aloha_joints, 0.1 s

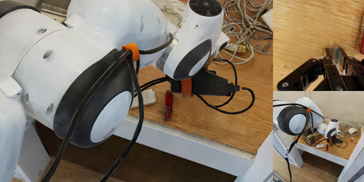R joints -13 44 -3 -101 1 146 -37, 635 -175 18, 1 -1 -100, -36 93 -1, 20. Camera 85 -266 930, 46 21 -86, 41 -91 0
[-0.224, 0.761, -0.050, -1.766, 0.026, 2.543, -0.637, 0.23]

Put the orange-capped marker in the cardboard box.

[-0.222, 0.792, -0.049, -1.717, 0.026, 2.508, -0.636, 0.23]
